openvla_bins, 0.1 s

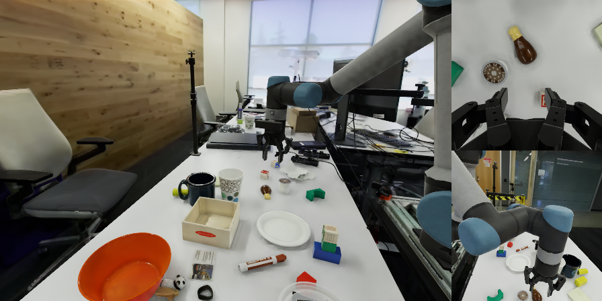R 183 29 856, 0 94 33, -84 -18 51, 50. Camera 437, 1 -94 -34

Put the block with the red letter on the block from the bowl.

126 129 139 128 128 128 151
